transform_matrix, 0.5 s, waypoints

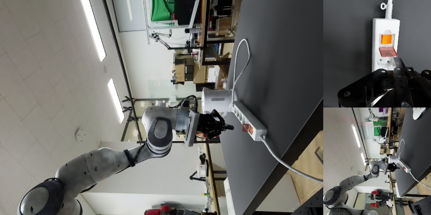R 459 -10 112, -7 17 -98, -39 90 19, 0. Camera -25 -579 300, 73 68 11, 7 9 -99
matrix: -0.918 -0.390 -0.066 0.459 -0.396 0.902 0.174 -0.010 -0.008 0.186 -0.983 0.112; gripper: 0.000

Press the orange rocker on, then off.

matrix: -0.923 -0.375 -0.081 0.443 -0.384 0.904 0.188 -0.019 0.003 0.204 -0.979 0.103
